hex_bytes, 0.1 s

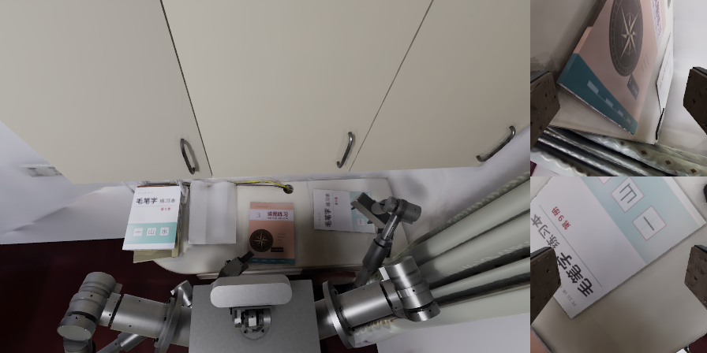R 417 1140 488, 2 96 29, 74 18 -65, 78. L -67 1244 317, 59 47 66, 31 -88 35, 77. Camera 1296, 1 86 51, 100 -1 0

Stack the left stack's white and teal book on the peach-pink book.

80080080080080080002A7FE8457707F17FE7FE001
